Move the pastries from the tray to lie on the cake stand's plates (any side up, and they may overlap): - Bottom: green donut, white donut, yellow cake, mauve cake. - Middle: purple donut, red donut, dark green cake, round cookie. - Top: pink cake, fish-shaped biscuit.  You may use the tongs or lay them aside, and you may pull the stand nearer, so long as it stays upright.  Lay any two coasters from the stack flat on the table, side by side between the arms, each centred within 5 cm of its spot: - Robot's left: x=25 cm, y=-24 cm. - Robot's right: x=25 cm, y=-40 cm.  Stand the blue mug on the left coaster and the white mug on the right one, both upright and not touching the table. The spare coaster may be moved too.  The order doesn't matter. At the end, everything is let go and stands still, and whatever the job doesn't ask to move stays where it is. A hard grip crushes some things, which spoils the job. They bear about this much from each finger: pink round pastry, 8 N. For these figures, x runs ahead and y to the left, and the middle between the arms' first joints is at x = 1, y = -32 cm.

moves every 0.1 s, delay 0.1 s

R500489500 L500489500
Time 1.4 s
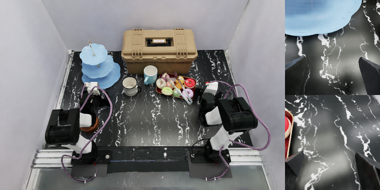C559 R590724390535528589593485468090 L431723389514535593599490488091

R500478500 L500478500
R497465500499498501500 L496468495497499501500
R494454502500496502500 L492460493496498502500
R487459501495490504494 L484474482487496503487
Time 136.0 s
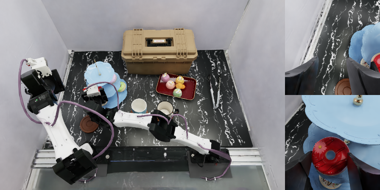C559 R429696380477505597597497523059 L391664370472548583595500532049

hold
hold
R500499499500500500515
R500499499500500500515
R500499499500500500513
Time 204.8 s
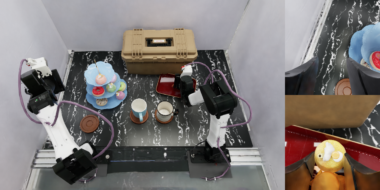C559 R552727419498534594600500502047 L391664370472548583595500532049

R499467504504500501500
R499480504
R499488504
R499487504
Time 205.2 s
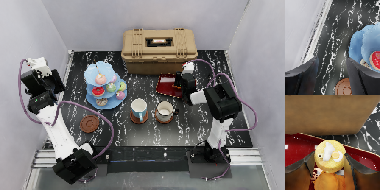C559 R552720419498532595600500502047 L391664370472548583595500532049

R499486504
R499486504
R499486504
R499488503
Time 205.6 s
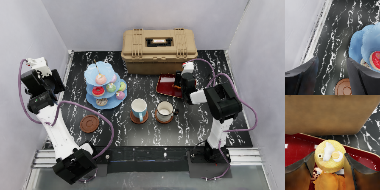C559 R552720419498533595600500502047 L391664370472548583595500532049

R500494502
hold
R501502499
R501502499
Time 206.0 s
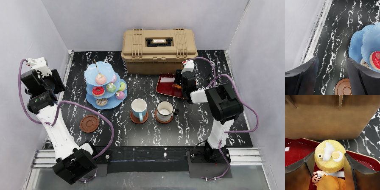C559 R552717420498530595600501502047 L391664370472548583595500532049

R501502499
R501502499
R501502499
R500502499
R500502499
R501502499
R501502499
R491495491
R482487482500499500500
R474480474
R468476469501498500500
R469478468
R481491474
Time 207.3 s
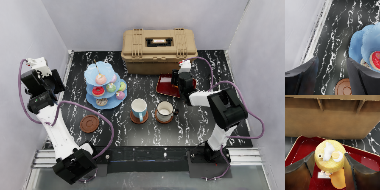C559 R544708414494527596600500506047 L391664370472548583595500532049

R484496474497503500500
R483497472497503500500
R477494468498502500500
R481494473
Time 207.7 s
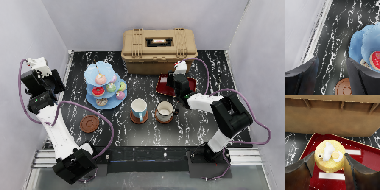C559 R536703407493526596600499508047 L391664370472548583595500532049

R481493474499503501500
R482496473498504500500
R477495470498504500500
R479495474
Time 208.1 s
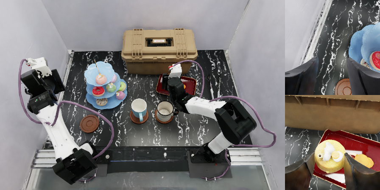C559 R528698399491525596600499510047 L391664370472548583595500532049

R479492477499503501500
R479489478500504501500
R472486474501504502500
R475488477501503502500
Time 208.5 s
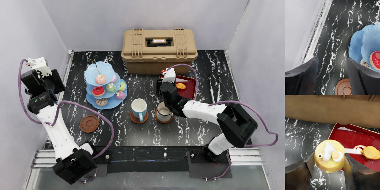C559 R520697391489526596599497512047 L391664370472548583595500532049

R477488478501504502500
R479489478501505502500
R473488474501505502500
R476491477501504501500
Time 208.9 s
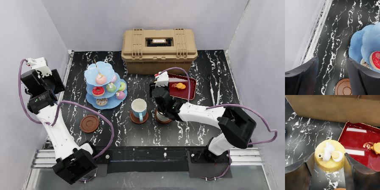C559 R511692384488524596599498513047 L391664370472548583595500532049

R477494478500504500500
R478499478499505499500
R472500474499505498500
R476503477499504498500
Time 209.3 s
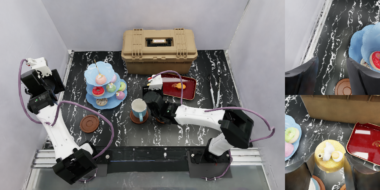C559 R502687377486522597599501514047 L391664370472548583595500532049

R477504477499504497500
R479503478500505497500
R472500474500504497500
R477502476500503497500
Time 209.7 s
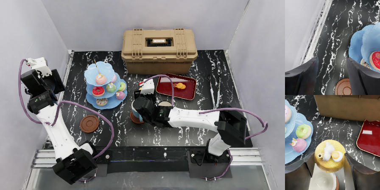C559 R493684369485521597599501515047 L391664370472548583595500532049

R478503476500504497500
R479503477501505496500
R473501474501505496500
R478504476501503496500
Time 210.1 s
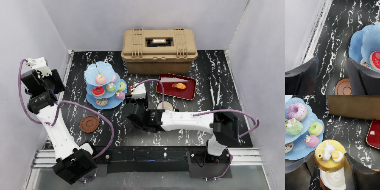C559 R483681362484521597599502516047 L391664370472548583595500532049

R479506477501503496500
R479507478502504495500
R471504475502504496500
R477507478502503496500
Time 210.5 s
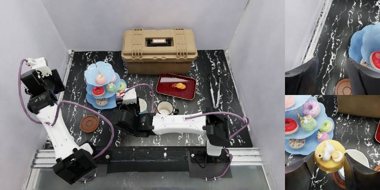C559 R474679355483520596598502517047 L391664370472548583595500532049

R480521487502503495500
R482532498503504494500
R475538503504503495500
R475544509504502497500
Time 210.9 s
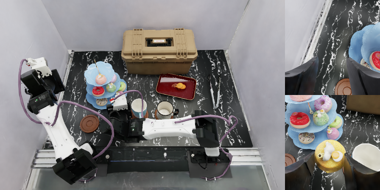C559 R465682350482520596598501519047 L391664370472548583595500532049

R480543515504502498500
R484541519504501500500
R490535518503502499500
R490541519503501498500
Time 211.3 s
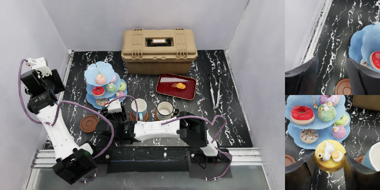C559 R459692353482518597598500519047 L391664370472548583595500532049

R487544517502499498500
R485551518502498497500
R489545514501498497500
R489545518501498497500
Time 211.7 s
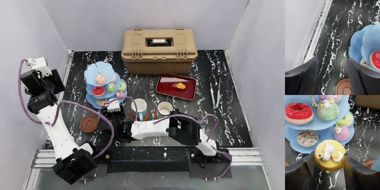C559 R455702359482515597598500518047 L391664370472548583595500532049

R488542521501498498500
R488538520
R489535524500498498500
R489524525
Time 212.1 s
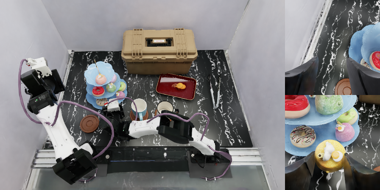C559 R453713365482515597598498519047 L391664370472548583595500532049

R487514524
R489513521
R491517515
R493522510
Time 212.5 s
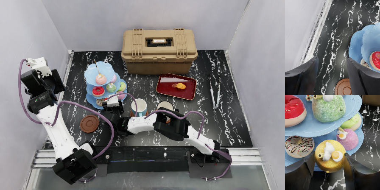C559 R451715373482514597598500519047 L391664370472548583595500532049

R493522507500498497500
R494520506
R495519506
R495519506
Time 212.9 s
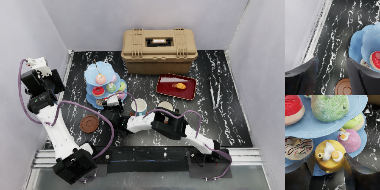C559 R450718375481515597598498520047 L391664370472548583595500532049

R495519506
R496518505
R497516503
R497514501
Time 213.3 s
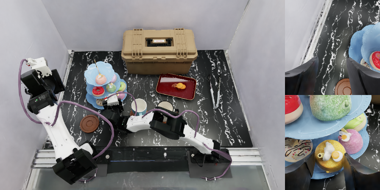C559 R450720377481514597598498520047 L391664370472548583595500532049

R497513500
R497513500
R498513500
R499509500
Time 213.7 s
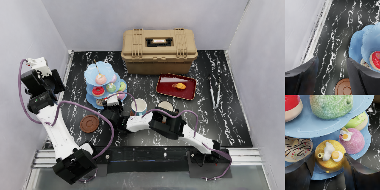C559 R449722377480515597598498520047 L391664370472548583595500532049

R499503500
hold
hold
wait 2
R501501500499500500515
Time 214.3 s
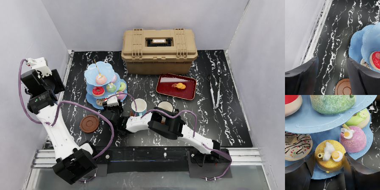C559 R449723377480515597598498520047 L391664370472548583595500532049

R500501500499500500515
R500501500500500500512
R501501500
hold
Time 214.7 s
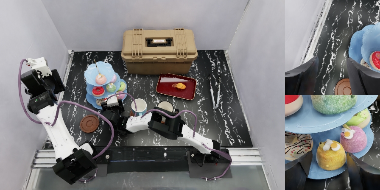C559 R449723377480515597598498521060 L391664370472548583595500532049

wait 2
R501492498
R501484496500501502500
R503480488500501501500
R505475480500501500500
R508468471
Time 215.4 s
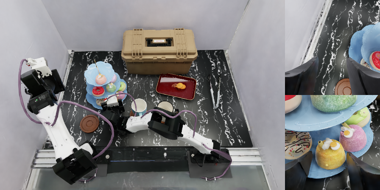C559 R449724377480516597598496521060 L391664370472548583595500532049

R510461461
R509444463500499504500
R510433471499498504500
R514420486498496503500
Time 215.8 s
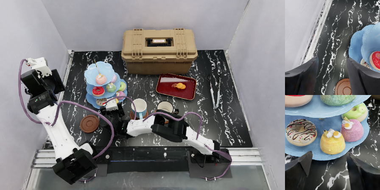C559 R450717367477517596597494524060 L391664370472548583595500532049

R516412495497494502500
R530423505496492500500
R544437513496490498500
R552465517496491497500
